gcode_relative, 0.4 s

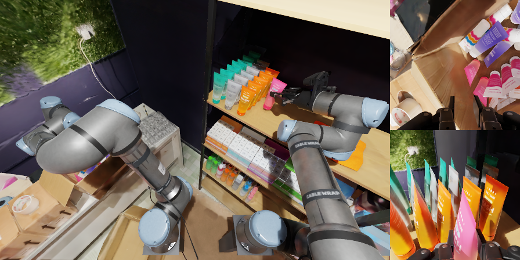R 459 -280 654, 78 49 -39, 53 -85 0, 32. L 356 765 326, -29 24 -93, 35 -88 -33, 29. Camera -92 57 1097, 62 0 -78, 0 -100 0

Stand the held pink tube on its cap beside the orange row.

T1 G91 G1 X-0.1 Y0.2 Z0.5 A0.0 B0.0 C0.0 S0.4
T2 G91 G1 X-20.9 Y5.7 Z-81.9 A0.3 B0.3 C3.6 S29.0
